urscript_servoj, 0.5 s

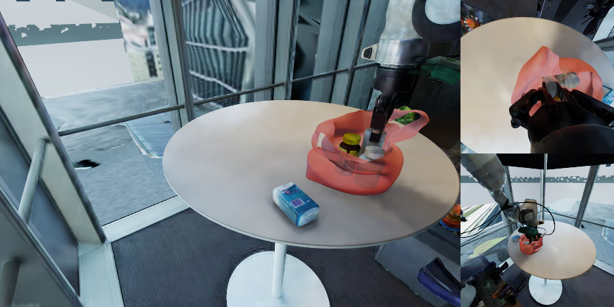R joints -12 14 10 -135 -7 148 -14, 510 -18 111, -1 1 -100, -31 95 1, 29. Camera 266 549 375, 75 -43 -51, -53 -85 -5
servoj([-0.2173, 0.2487, 0.1721, -2.3590, -0.1197, 2.5777, -0.2492])
rq_move(171)

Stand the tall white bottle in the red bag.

servoj([-0.2049, 0.2706, 0.1591, -2.3543, -0.1257, 2.6040, -0.2264])
rq_move(132)
